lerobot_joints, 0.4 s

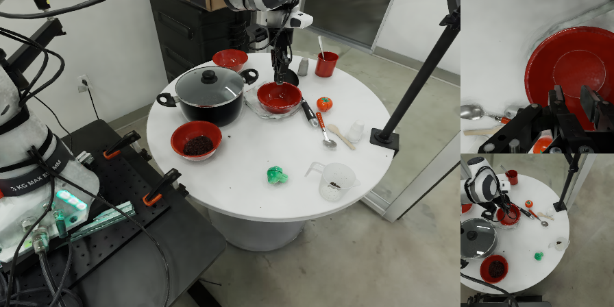R joints 7 54 -13 -79 0 126 36, 696 -67 130, -13 -16 -98, 59 78 -21, 25. Camera 61 -467 594, 45 47 -75, 69 -72 -4
{"j1.pos": 6.9, "j2.pos": 54.2, "j3.pos": -12.8, "j4.pos": -78.8, "j5.pos": 0.4, "j6.pos": 125.6, "j7.pos": 36.4, "grip.pos": 29}

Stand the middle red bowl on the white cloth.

{"j1.pos": 6.0, "j2.pos": 52.7, "j3.pos": -13.3, "j4.pos": -84.3, "j5.pos": -2.0, "j6.pos": 130.4, "j7.pos": 31.1, "grip.pos": 29}
